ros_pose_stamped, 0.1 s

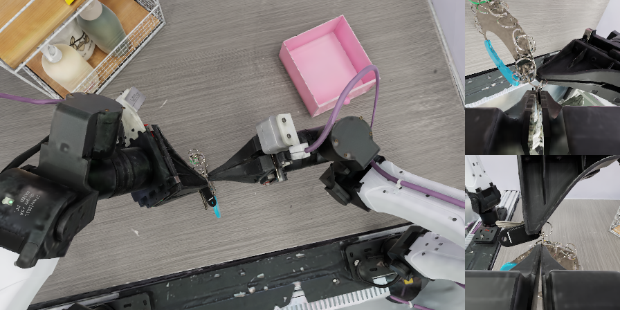R 214 18 226, -4 99 10, 100 4 -2, 3. L 209 51 244, 13 -62 -78, 20 -75 63, 5. Camera 141 5 764, 18 -4 -98, -22 -98 0
right_pose: {position: {x: 0.2142, y: 0.0182, z: 0.2260}, orientation: {x: -0.468, y: -0.480, z: -0.509, w: 0.540}}
right_gripper: {position: 0.0028}
left_pose: {position: {x: 0.2094, y: 0.0509, z: 0.2435}, orientation: {x: 0.935, y: 0.116, z: 0.029, w: 0.333}}
left_gripper: {position: 0.0052}

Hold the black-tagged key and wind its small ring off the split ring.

right_pose: {position: {x: 0.2160, y: 0.0221, z: 0.2258}, orientation: {x: -0.502, y: -0.516, z: -0.472, w: 0.508}}
right_gripper: {position: 0.0000}
left_pose: {position: {x: 0.2095, y: 0.0520, z: 0.2419}, orientation: {x: 0.935, y: 0.117, z: 0.032, w: 0.334}}
left_gripper: {position: 0.0000}
